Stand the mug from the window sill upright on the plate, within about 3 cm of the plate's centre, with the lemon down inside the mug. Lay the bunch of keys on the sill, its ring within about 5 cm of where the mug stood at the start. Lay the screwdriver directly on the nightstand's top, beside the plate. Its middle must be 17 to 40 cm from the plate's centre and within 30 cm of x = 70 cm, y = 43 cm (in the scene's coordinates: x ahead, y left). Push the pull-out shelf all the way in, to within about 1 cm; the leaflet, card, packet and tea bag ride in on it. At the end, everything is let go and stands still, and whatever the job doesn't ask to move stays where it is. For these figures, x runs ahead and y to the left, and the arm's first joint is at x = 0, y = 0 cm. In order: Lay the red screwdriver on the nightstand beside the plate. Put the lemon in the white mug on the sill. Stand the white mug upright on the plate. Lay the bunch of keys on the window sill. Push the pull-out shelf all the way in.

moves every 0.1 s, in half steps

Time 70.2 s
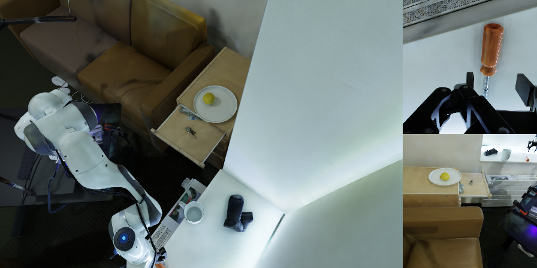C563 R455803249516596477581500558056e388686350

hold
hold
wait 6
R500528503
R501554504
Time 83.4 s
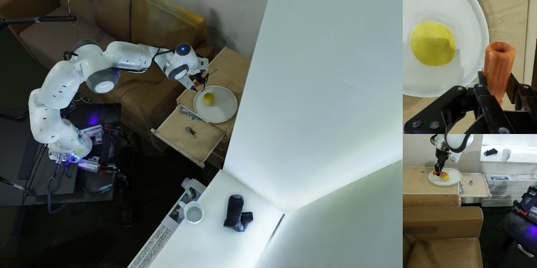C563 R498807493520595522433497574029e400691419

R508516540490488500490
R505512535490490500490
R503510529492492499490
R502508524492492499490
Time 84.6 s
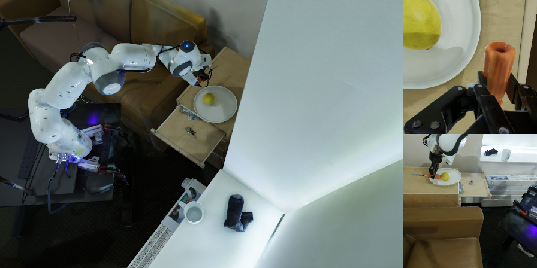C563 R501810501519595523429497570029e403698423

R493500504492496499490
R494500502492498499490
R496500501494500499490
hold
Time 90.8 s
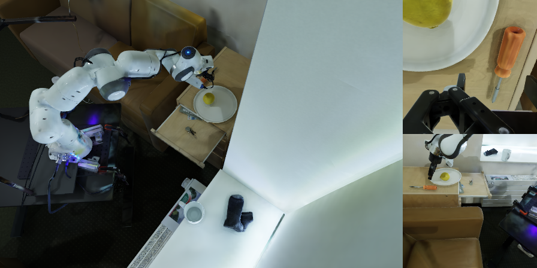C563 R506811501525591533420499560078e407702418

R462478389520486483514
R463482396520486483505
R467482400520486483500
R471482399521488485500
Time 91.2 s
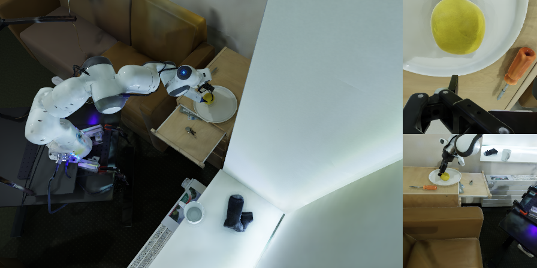C563 R506810486529584545417499555088e409698400

R474484400520488486500
R477488410518488485500
R479494440514490488500
R480500457512492490500
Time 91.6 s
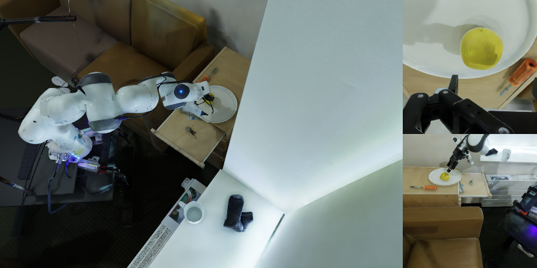C563 R505808472531579553415498552088e409698382

R480502473511492488500
R481502477509492490500
R484502477508492491500
R486502480506494492500
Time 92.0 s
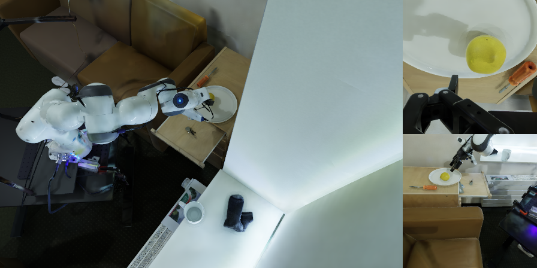C563 R505808465532575558413498549088e409701372

R487502485506494492500
R485502489505496493500
R484502493505496493500
R484502493505496493500
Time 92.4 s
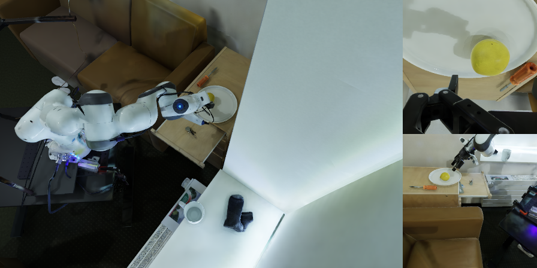C563 R505809462532573561412498548088e409704366

R484500493505496493500
R483500498503496495500
R483500501501496494500
R482500507
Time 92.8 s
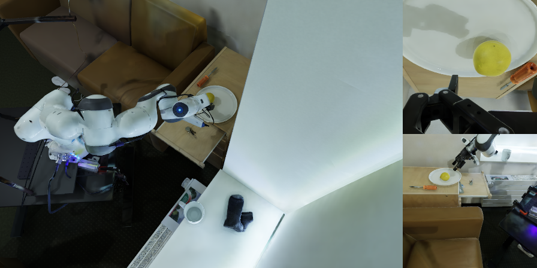C563 R506809460532571562412498548088e408706363

R482500510
R482500510
R482502510
R485502507
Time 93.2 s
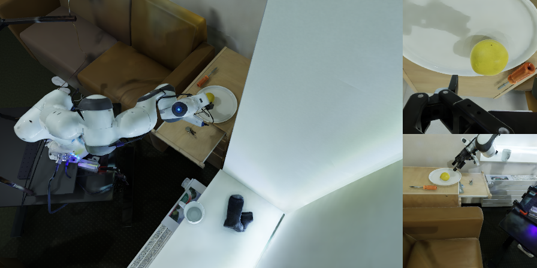C563 R505808461533571563411500546088e408706363

R490502503
R496500498
R499500496
R501500494
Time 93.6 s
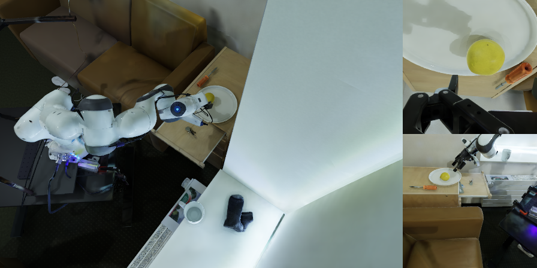C563 R503809462533571563411500546088e408706363

R502500496
hold
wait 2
R510522518
R520542533
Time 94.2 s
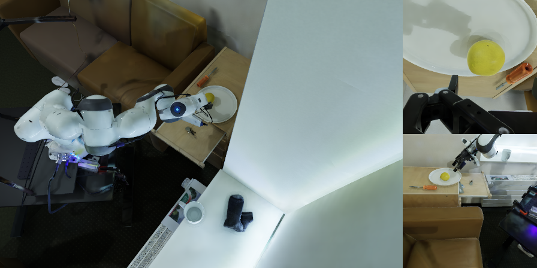C563 R503809462533571563411500546088e408706363

R528556547
R530548545
R536546546502504499500
R536544537
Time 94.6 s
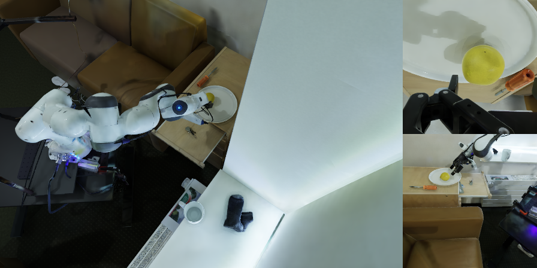C563 R504815467532571562411500546088e411710368

R535540533
R534538529
R533534527
R530530524
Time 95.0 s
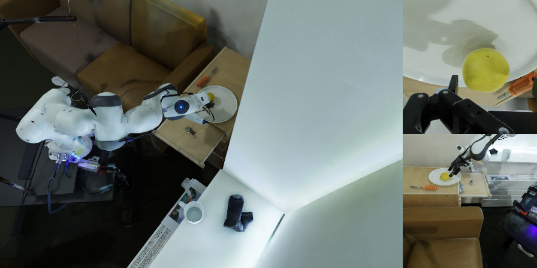C563 R506819470533571562412500547088e413714371

R526528522
R525528521
R525528521
R524526519
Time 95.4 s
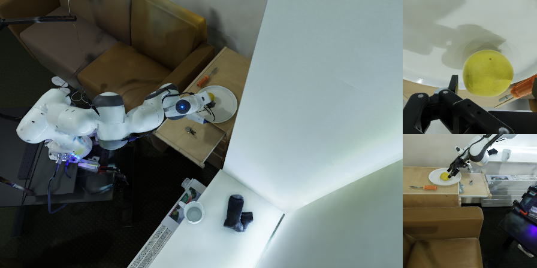C563 R508821472533571562412500547088e414716373

R521522516
R519518513
R518516509
R516514507
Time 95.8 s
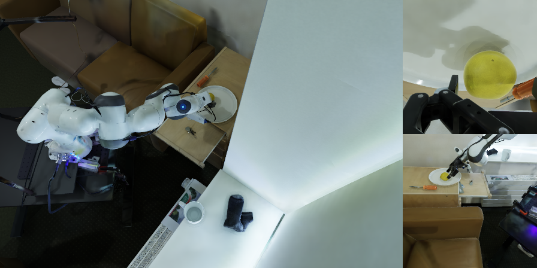C563 R508822473533571562412500547088e415717374

R514512507
R509510508
R504506505500500500460
R501502502500500500460
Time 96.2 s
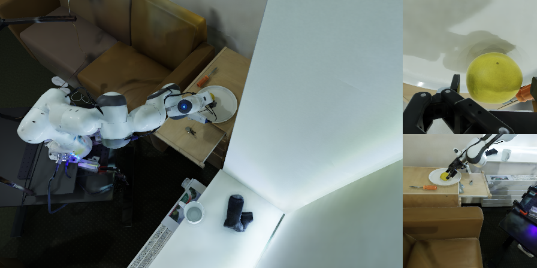C563 R510824474534571562412500548080e416720376

R500498497500500500460
R500498497500500500460
R497498497500500500460
R497498497500500500460
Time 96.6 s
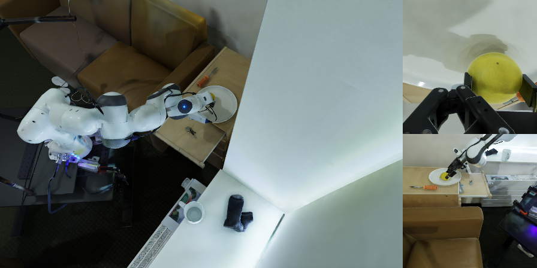C563 R511824474534571562412500548060e416720376

R497498497500500500460
R497498497500500500460
R497498497
R496498498
R496498498
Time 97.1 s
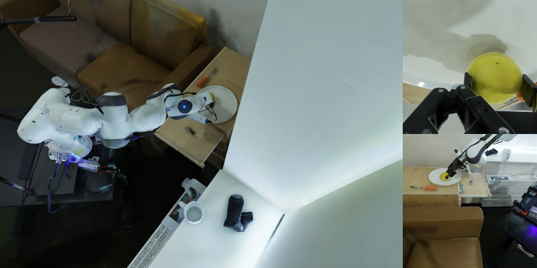C563 R511824474534571562412500548060e416720376

R496498498
R496498498
R496498498
R496498498
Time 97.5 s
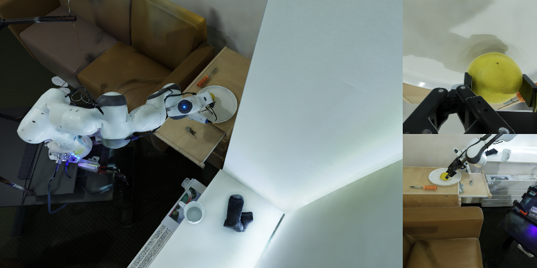C563 R511824474534571562412500548060e416720376

R496498498
R496498498
R496498498
R496498498
R497498500
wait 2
R487458482494506505490
R478416464486514509490
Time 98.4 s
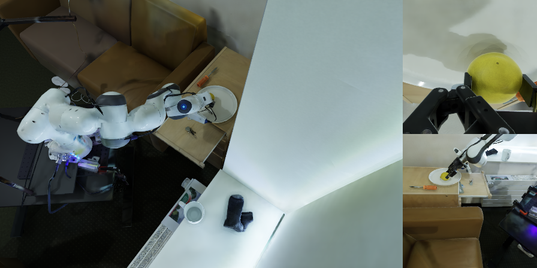C563 R510822473534571561413500549060e415716376

R468390433480524514490
R460374411474530516490
R457396398474530516490
R454422398476528515490
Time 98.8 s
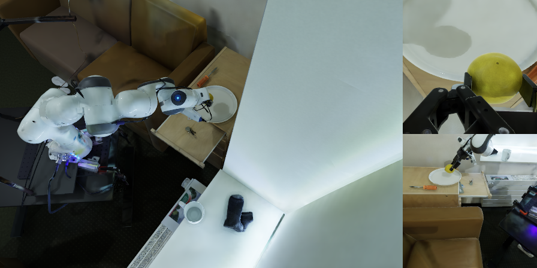C563 R507807461537578550419500559060e408696378

R454446401480526514490
R463470434486520512490
R466480437489518512490
R468484436490518513490
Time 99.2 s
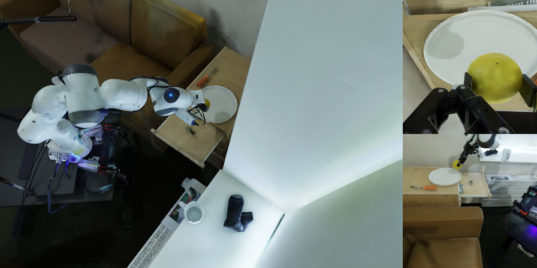C563 R502802448538583540426501567060e399683380

R470482426490520513490
R477482447493516511490
R475478442493516511490
R472478438495516512490
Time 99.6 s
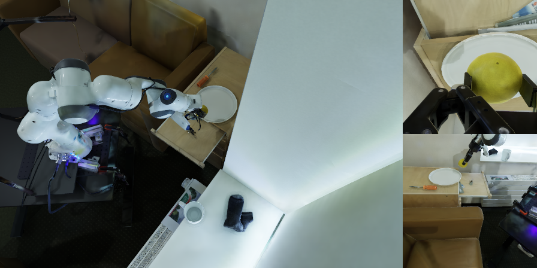C563 R499801437538586533432501573060e394677380

R470478426493518514490
R477482444495514512490
R475480442493516511490
R474478441495518512490
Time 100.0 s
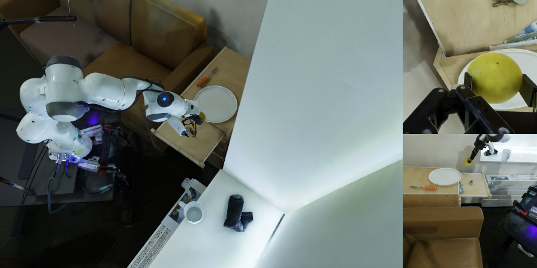C563 R495799425536589527438501579060e389672379

R471478431493520514490
R478480448495514512490
R478478445495514512490
R478478443495516512490
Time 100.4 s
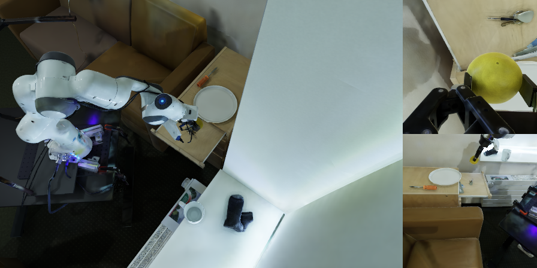C563 R492797414534592521445501583060e384668380

R477478431495520512490
R481482449496516511490
R481480446496516511490
R483480442496518514490
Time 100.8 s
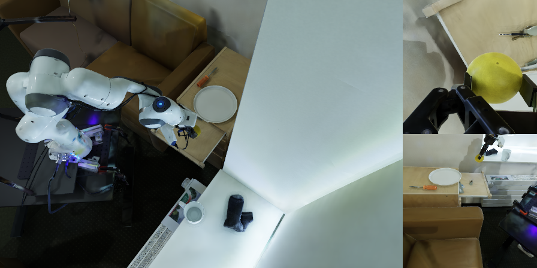C563 R489795404531594516451501587060e380665380

R481478430496520514490
R486482449497516513490
R486480446497516513490
R487482443497518513490
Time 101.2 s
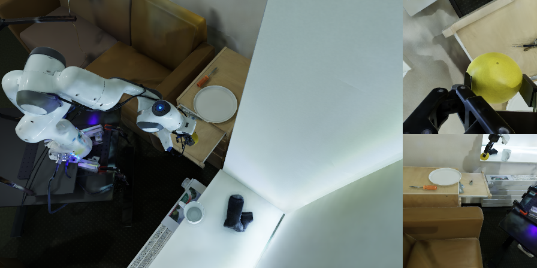C563 R486793392527596511461501592060e376663380

R487480431499522514490
R493482448499516511490
R496480446499518511490
R501480442497520513490
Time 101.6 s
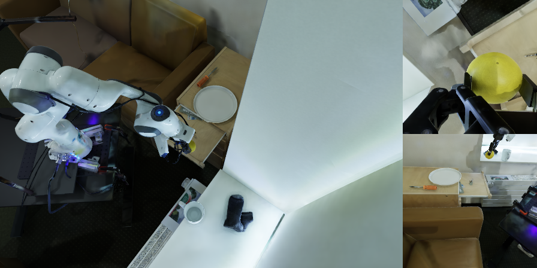C563 R483791381523597506470501595060e373661379

R502478431499524514490
R508480447499518511490
R513480440497518513490
R514482436499520514490
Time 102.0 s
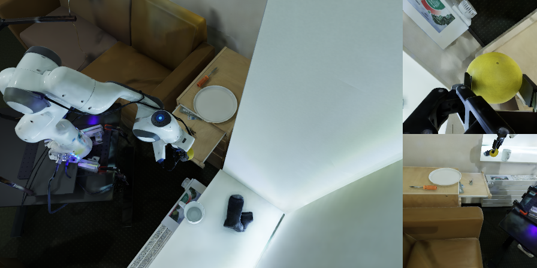C563 R481788370519598504481500598060e371661379

R516480422497524515490
R517484439497518513490
R523484434497520513490
R528486430499524514490
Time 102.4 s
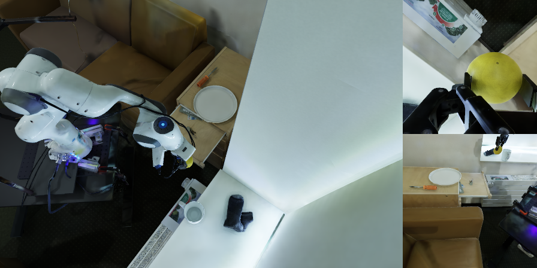C563 R480785360514599502492499600060e371661377

R533486418497528515490
R533494436497520513490
R537500432497520513490
R538504427499522514490
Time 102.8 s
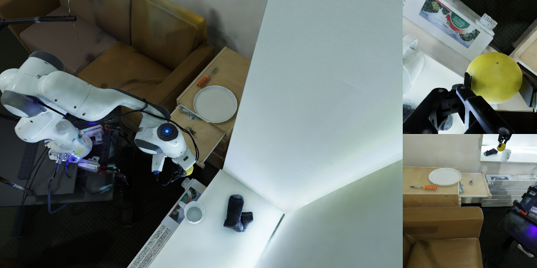C563 R481782350510599500503499600060e372662376

R542502413500526516490
R541506430500518513490
R541508424499518511490
R540512420499518511490
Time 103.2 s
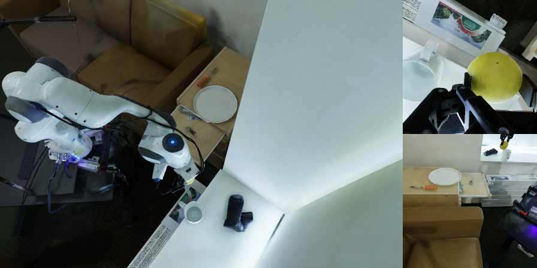C563 R483780338506600501516498599060e376665372

R541512409499520511490
R538512427499516511490
R540516423498514510490
R542518419499514508490
